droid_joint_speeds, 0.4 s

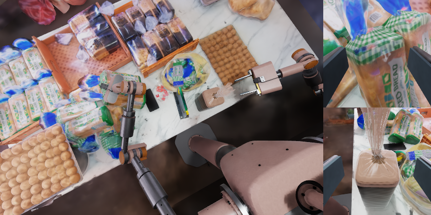R joints 132 -45 -113 -112 103 69 -34, 367 -172 343, 18 90 -41, 98 -19 1, 70. L joints -142 -75 132 -77 -8 102 -73, 700 463 267, 40 40 -82, 70 -71 0, 59. Camera 372 288 1048, 12 -7 -99, -46 -89 0

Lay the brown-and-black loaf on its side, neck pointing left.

[0.00, 0.00, 0.00, 0.00, 0.00, 0.00, 0.00, 0.12, -0.04, 0.03, -0.14, 0.44, 0.16, -0.23, -0.08, 0.38]
